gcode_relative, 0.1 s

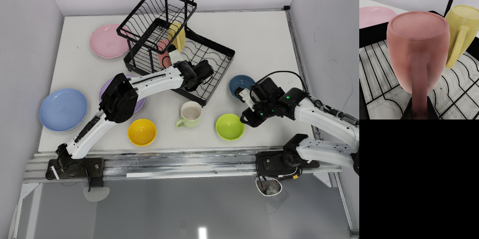R 154 -248 93, 20 33 -92, -63 77 14, 40. L 402 18 88, 80 32 -51, 40 -91 5, 13. Camera -240 3 1009, 40 0 -92, -4 -100 -2

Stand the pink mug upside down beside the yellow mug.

T1 G91 G1 X0.0 Y0.0 Z0.0 A0.0 B0.0 C0.0 S40.2
T2 G91 G1 X0.1 Y-0.1 Z0.6 A0.0 B0.0 C0.0 S0.0
